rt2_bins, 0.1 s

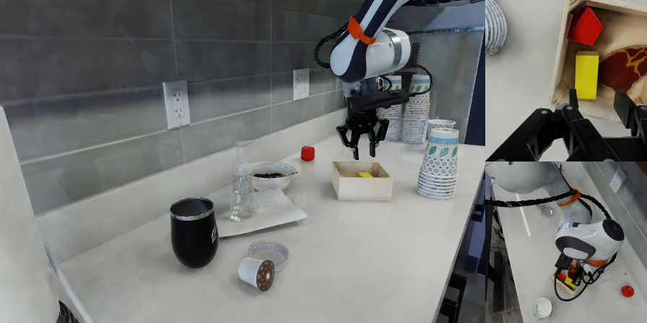R 541 -253 98, -8 -11 -99, 56 82 -14, 43. Camera 67 528 368, 76 -57 -31, -61 -79 -4

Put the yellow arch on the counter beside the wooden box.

0 128 127 119 128 128 128 131
